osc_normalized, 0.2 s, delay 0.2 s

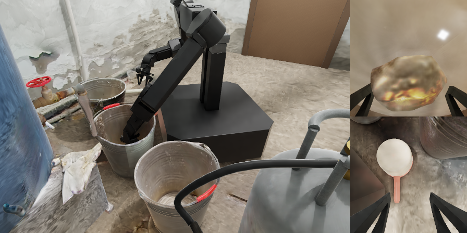R 390 -304 270, 32 37 -87, 76 -65 0, 59. L 486 183 50, -2 15 -99, -79 -61 -8, 99. Base. Camera 421 1120 956, -15 -81 -56, -98 18 0

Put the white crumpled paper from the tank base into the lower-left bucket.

[0.000, 0.000, 0.000, 0.000, 0.000, 0.000, -0.20, -0.083, -0.016, 0.088, 0.020, 0.038, 0.000, -1.00, 0.000, 0.000, 0.000]
